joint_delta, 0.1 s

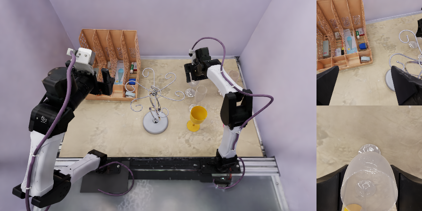R joints 13 114 98 -41 -1 0, 473 -194 130, 53 14 -84, 23 -97 -1, 67. L joints -21 57 94 -53 -6 -2, 248 226 439, 93 -25 -27, -26 -96 0, 88. Camera -161 11 951, 49 0 -87, 0 -100 0

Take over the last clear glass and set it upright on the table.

R500500500500500500466 L500500500500500500501
